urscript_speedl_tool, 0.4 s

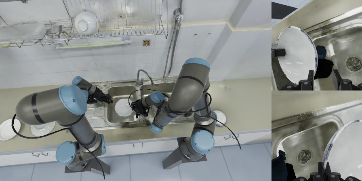R -31 1088 506, -54 83 10, -82 -55 15, 5. L -214 1046 548, 58 80 -11, -79 59 14, 35. Camera 1266, -1 85 53, 100 1 0

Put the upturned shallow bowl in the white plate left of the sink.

speedl(in_tool([0.000, 0.000, 0.000, 0.00, 0.00, 0.00]), a=5) # right
rq_move(254) # right
speedl(in_tool([0.010, -0.006, 0.012, 0.00, 0.00, 0.00]), a=5) # left
rq_move(155) # left
